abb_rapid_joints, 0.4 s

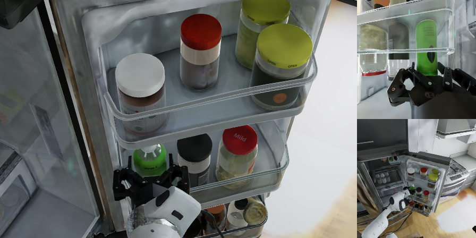R joints -66 -41 28 -145 -12 173 33, 451 -315 435, 55 -75 -37, 81 59 1, 75. Camera 128 88 1329, 30 -47 -83, -84 -54 0
MoveAbsJ [-65.7,-41.5,27.7,-144.5,-11.9,173.2,32.6], vmax, fine, tool0;
g_MoveTo 75.0;

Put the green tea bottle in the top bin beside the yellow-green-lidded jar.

MoveAbsJ [-66.1,-41.3,27.8,-144.7,-13.7,174.9,33.5], vmax, fine, tool0;
g_MoveTo 74.5;
